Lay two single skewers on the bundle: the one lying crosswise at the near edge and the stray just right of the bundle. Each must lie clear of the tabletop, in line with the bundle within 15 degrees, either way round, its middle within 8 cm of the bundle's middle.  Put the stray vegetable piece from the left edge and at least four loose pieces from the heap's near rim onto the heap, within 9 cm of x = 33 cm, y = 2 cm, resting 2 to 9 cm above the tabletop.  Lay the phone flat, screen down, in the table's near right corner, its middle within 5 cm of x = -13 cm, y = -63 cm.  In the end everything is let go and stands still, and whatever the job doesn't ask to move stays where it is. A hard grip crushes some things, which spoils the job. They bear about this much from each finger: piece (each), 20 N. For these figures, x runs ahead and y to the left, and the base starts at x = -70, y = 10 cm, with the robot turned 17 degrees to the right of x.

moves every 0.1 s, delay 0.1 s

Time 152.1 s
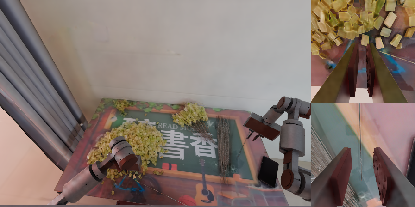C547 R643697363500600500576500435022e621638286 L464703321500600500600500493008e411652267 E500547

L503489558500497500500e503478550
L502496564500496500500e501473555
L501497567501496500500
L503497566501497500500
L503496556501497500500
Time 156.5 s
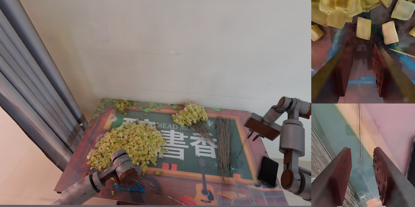C547 R643697362500600500576500435022e621638286 L464719311499600500599501489020e405656257 E500547

L501501507
L501500504500501500495
L501499501500501500495
L500500500500500500493
L500500500500500499493
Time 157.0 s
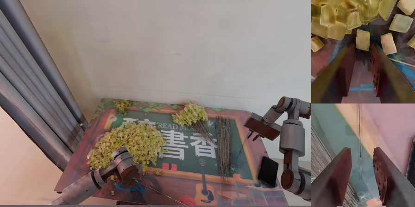C547 R643697362500600500576500435022e621638286 L465720313499600500599501489015e405655259 E500547

L500500500500500499495
hold
hold
L500500500500500500506
hold
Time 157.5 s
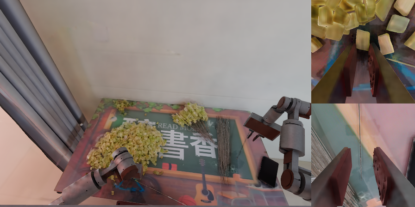C547 R643697362500600500576500435022e621638286 L465720313500600500599500489012e405655259 E500547

hold
hold
L500488500
L500476500
L500465507
L501457514500499500500
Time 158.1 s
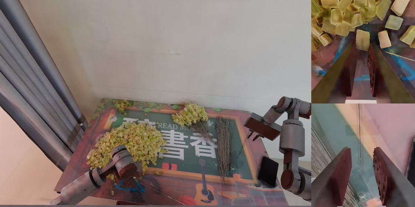C547 R643697362500600500576500435022e621638286 L465711314500600500599500488012e407654263 E500547

L502467532500497500500
L502480548500496500500
L502489558500495500500
L503496564501495500500
L504497566501495500500
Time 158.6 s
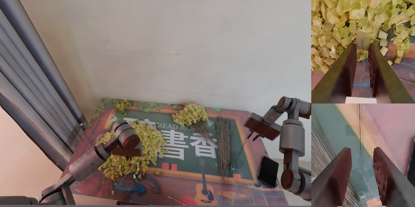C547 R643697362500600500576500435022e621638286 L465701336499600499600501495012e413647278 E500547

L503497565500495500500e506464553
L503497557500495500500e502464548
L501496549501496500500
L500501532
L501505517
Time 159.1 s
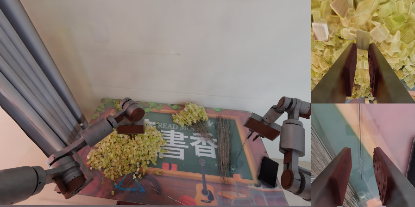C547 R643697362500600500576500435022e621638286 L466701365499600500600501504012e417631300 E500547

L501503507e497492509
Le495496506
hold
hold
hold
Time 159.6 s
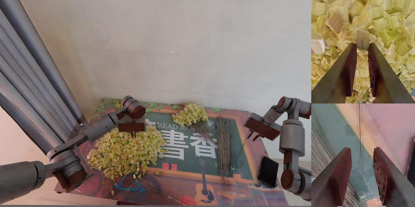C547 R643697362500600500576500435022e621638286 L467702368500600500600500503012e417627303 E500547

hold
hold
L500500500500499500517
L500500500500499500517
L500500500500500500506
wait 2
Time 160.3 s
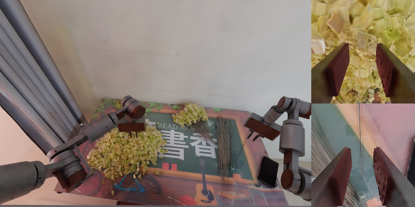C547 R643697362500600500576500435022e621638286 L467702368500600500600500504028e417628303 E500547

hold
L499495495
L497490490
L493494476500498500500
L489500463e474523480
L485503450499497500500e469527472
L482503442499496500500
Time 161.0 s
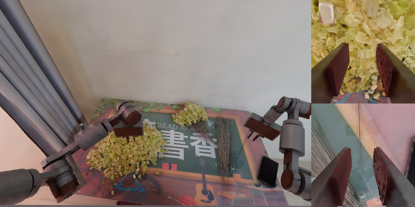C547 R643697362500600500576500435022e621638286 L464698356500600500600500507028e410635296 E500547

L483503439500497500500
L483503439500497500500
L483503439499497500500
L482502439499497500500
L482502439500497501500e489520444
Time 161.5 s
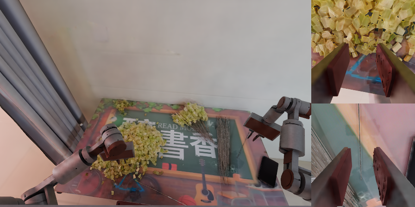C547 R643697362500600500576500435022e621638286 L455699324501600500599499514028e397650273 E500547

L483502439500497501500e493518439
L486505445499497500500
L487508452499497500500
L491519469e494505458
L495531483e499504463
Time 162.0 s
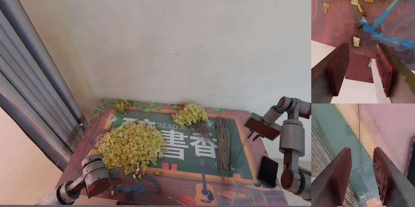C547 R643697362500600500576500435022e621638286 L447702296500600500598500519028e391657248 E500547

L498528492
L499522497
L500511499
L500502499e504501493
Le505501494
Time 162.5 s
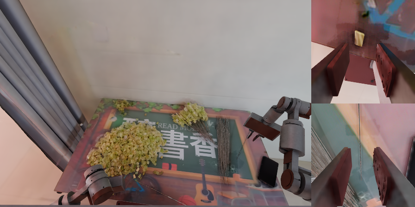C547 R643697362500600500576500435022e621638286 L446713293500600500598500519028e390658238 E500547

hold
hold
hold
L498506502
L496512505
L497513504
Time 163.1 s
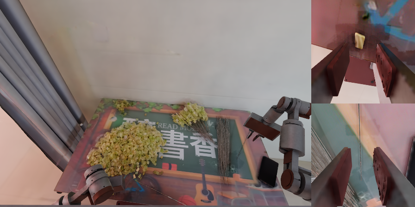C547 R643697362500600500576500435022e621638286 L446715294500600500598500520028e391658237 E500547

L498512503e503500494
L499509502e505501493
L500507500
L500504500500499500495
L500501500500499500495
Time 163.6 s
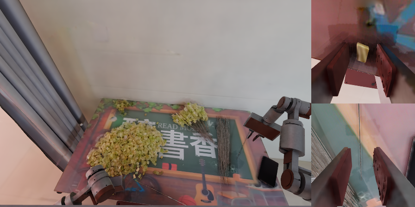C547 R643697362500600500576500435022e621638286 L445720295500600500598500520027e391658236 E500547

L500500500500500500493
L500500500500500500493
L500500500500500500493
L500500500500500500493
L500500500500500500493
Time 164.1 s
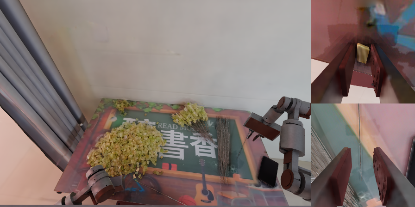C547 R643697362500600500576500435022e621638286 L445720295500600500598500520015e391658236 E500547

L500500500500500500494
hold
hold
hold
L500500500500500500506
hold
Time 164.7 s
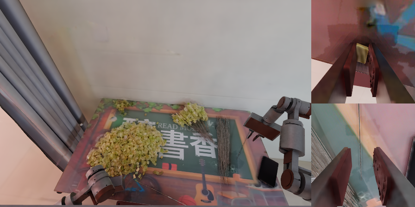C547 R643697362500600500576500435022e621638286 L445720295500600500598500520012e391658236 E500547

hold
hold
L500488500
L500477500
L501466507
L503457513
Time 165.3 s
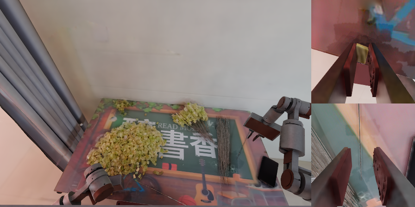C547 R643697362500600500576500435022e621638286 L445714295500600499598501520012e393658238 E500547

L508467531500502499500e524499530
L511480546500504499500e524496541
L514489556501503500500
L514496563501503500500
L515498565500503500500
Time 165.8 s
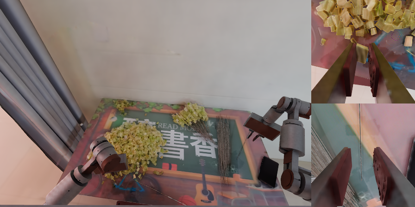C547 R643697362500600500576500435022e621638286 L450702316500600499599500515012e403655257 E500547

L515497564500504500500
L515496564501504500500
L514497564501503500500e508470556
L513497555500503499500e505470550
L510497547500503500500
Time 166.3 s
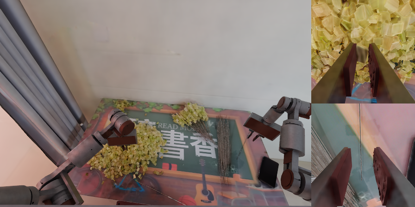C547 R643697362500600500576500435022e621638286 L457701350500600499600500509012e410643285 E500547

L506501530
L504504516
L502504507e495494508
L501500502e493497505
hold
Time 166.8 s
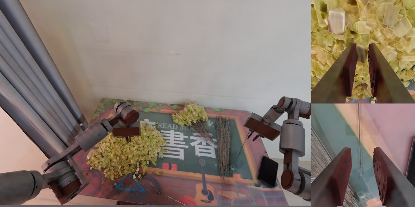C547 R643697362500600500576500435022e621638286 L460703361500600499600500506012e412635296 E500547

hold
hold
L500499500500500500514
L500499500500500500509
hold
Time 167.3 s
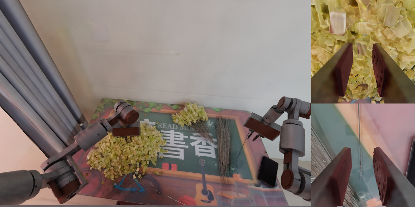C547 R643697362500600500576500435022e621638286 L460702361500600499600500506023e411635297 E500547

hold
hold
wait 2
L496495497
L492490493
L479494483500502500500
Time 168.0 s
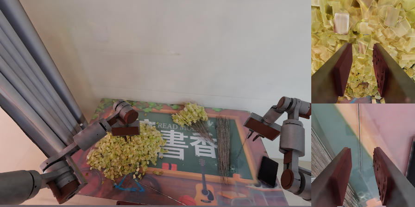C547 R643697362500600500576500435022e621638286 L459700360500600500600500506021e407637294 E500547

L468500474e463517480
L458502465500503500500e455520472
L451502460500504500500
L449503457500503500500
L449502457500503500500
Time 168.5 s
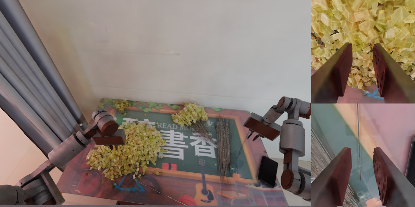C547 R643697362500600500576500435022e621638286 L439700344501600501600499501021e390644282 E500547

L449502457499503501500
L450502458499503501500
L455504462500503500500
L460506466e467500459
L473518476499501500500e481501467
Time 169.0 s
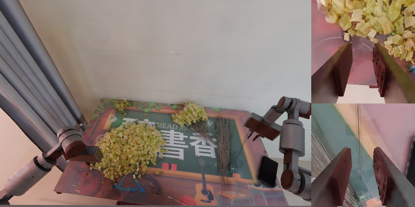C547 R643697362500600500576500435022e621638286 L414701323500600500600500495021e367648261 E500547

L484530486
L493528494
L498523498
L500512499
L500503499
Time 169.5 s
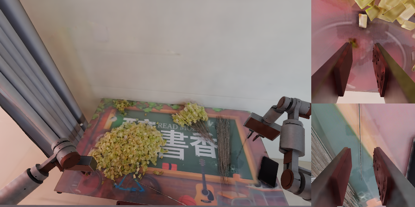C547 R643697362500600500576500435022e621638286 L407713317500600499600500495021e362648251 E500547

hold
hold
L500507504500502500500
L501514507
L501514506
L500511504501501500500
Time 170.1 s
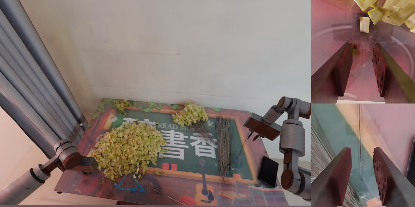C547 R643697362500600500576500435022e621638286 L407717319500600499600500494021e362648252 E500547

L500506502
hold
hold
hold
L501501502
L501503504
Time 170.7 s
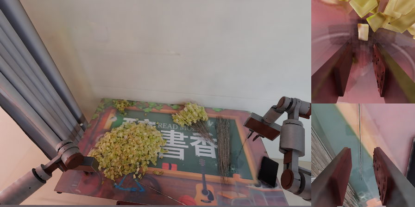C547 R643697362500600500576500435022e621638286 L407720320500600500600500493021e363648252 E500547

L501503504
L501501506
L501500504500500500495
L500499501500500500495
L500500500500500500493
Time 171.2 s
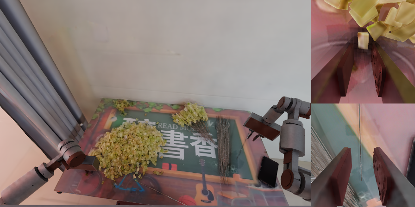C547 R643697362500600500576500435022e621638286 L408721322500600500600500493017e363648253 E500547

L500500500500500500493
L500499500500500500494
L500500500500500500495
hold
hold
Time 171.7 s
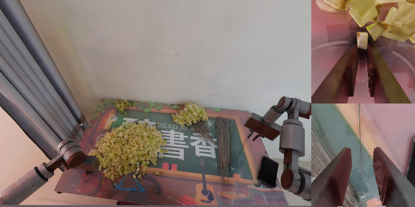C547 R643697362500600500576500435022e621638286 L408721322500600500600500493009e363648254 E500547

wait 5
L500489500
L500479500
L504467503
L508459505
L521466514
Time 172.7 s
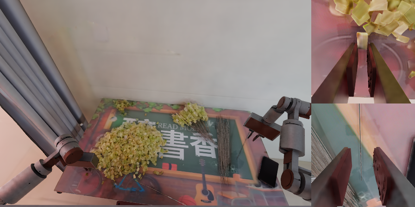C547 R643697362500600500576500435022e621638286 L409710322500600500600500492009e365648257 E500547

L532476521
L543487528
L550495533
L553497534
L553498535e551493534
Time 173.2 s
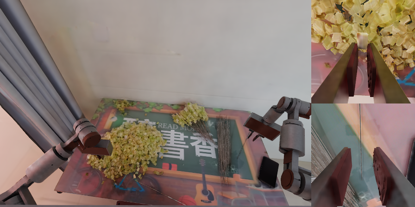C547 R643697362500600500576500435022e621638286 L429701335500600499600500492009e381647274 E500547

L553498534e551489532
L554498533
L553497534
L551497534
L543497528
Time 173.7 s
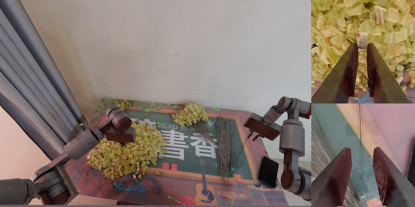C547 R643697362500600500576500435022e621638286 L457701353500600499600500492009e405639291 E500547

L536496523
L524501515e514480520
L513506508e503486515
L504503504
hold
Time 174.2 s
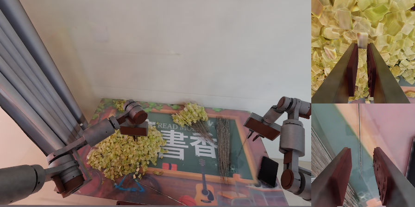C547 R643697362500600500576500435022e621638286 L471702362500600500600500492009e416630301 E500547

hold
hold
hold
R499509501 L500500500500500500509
R499518502 L500500500500500500509
R499526503500499501500 L499489500
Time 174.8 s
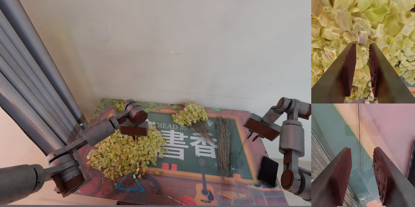C547 R644699363500600500576500435022e621638286 L471702362500600500600500492015e416630302 E500547

R498532504 L498479500e491492510
R499526504 L487479501e480493510
R499518503 L474483502
R499508501 L457491502
L445498501
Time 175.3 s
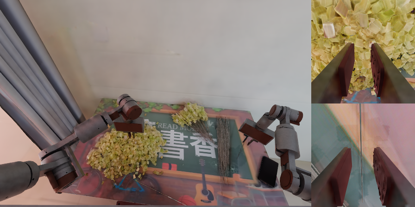C547 R643712364499600500577500436022e620638286 L463693363500600501600500492017e407628304 E500547

L438500501
L435500501
L436501501
L436501501
L436500501
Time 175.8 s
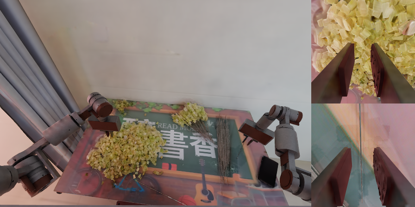C547 R643712364499600500577500436022e620638286 L430693364500600500600500492017e383631299 E500547

L435499501
L441499501
L447500501e473496488
L462500500e483498491
L475500499
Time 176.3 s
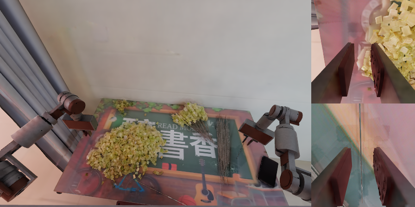C547 R643712364499600500577500436022e620638286 L399692364500600500600500492017e364629293 E500547

L488500500
L497500500
hold
hold
R502509504
R504519508
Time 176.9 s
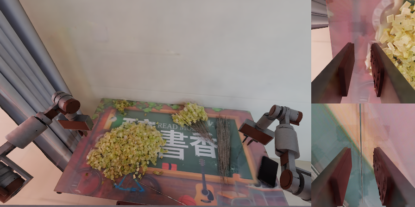C547 R643713364499600500577501436022e620638287 L395692364500600500600500492017e361628291 E500547

R503517506
R502512504
R501506502
hold
hold
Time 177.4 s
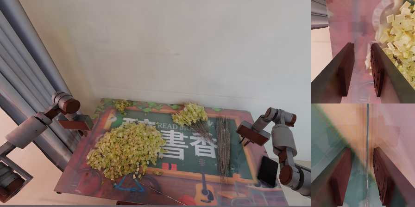C547 R643720367498600499577501436022e620636289 L395692364500600500600500492017e361628291 E500547

hold
R501501500
R500502500
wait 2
R501500500500500500495
R500500500500500500495
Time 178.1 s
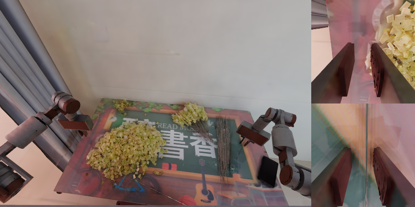C547 R643720367499600500577501436020e620636289 L395692364500600500600500492017e361628291 E500547

R500500500500499500492
R500500500500500500492
R500500500500500500494
R500500500500500500495
R500500500500500500495
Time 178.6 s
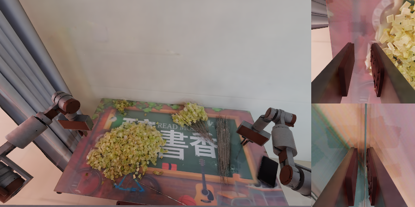C547 R643720367499600500577501436007e620636289 L395692364500600500600500492017e361628291 E500547

R500500500500500500495
hold
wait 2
R500490500
R500480500500500500506
R496472500500498500500
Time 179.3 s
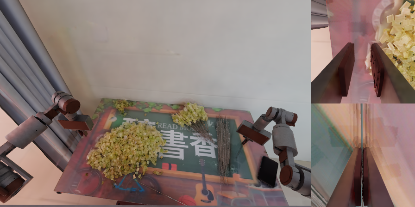C547 R643717367499600500577501436001e620637289 L395692364500600500600500492017e361628291 E500547

R491467499500496500500
R480477497500492500500
R470489495500488500500
R459496493500484500500
R453500492500482500500
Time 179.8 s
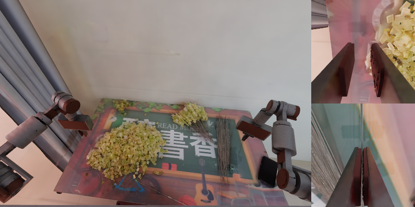C547 R635705366500600500586500449001e617639287 L395692364500600500600500492017e361628291 E500547

R457503493500484500500
R463505494500486500500
R476514496500491500500
R486521497500495500500
R493521498
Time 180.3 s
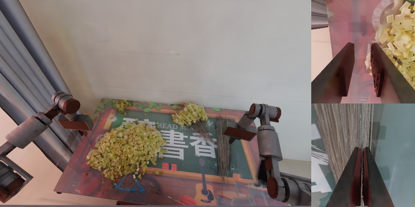C547 R616710363500600500596500471001e609643282 L395692364500600500600500492017e361628291 E500547

R498519499
R500510500
hold
hold
hold
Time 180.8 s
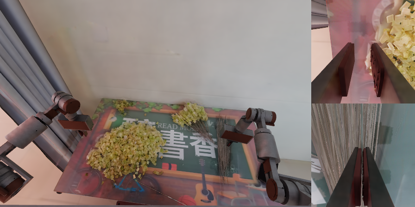C547 R615716362500600500596500472001e608644281 L395692364500600500600500492017e361628291 E500547

R494500499500500500490
R490500499
R494500499
hold
R499500500499500500522
R500500500499500500522
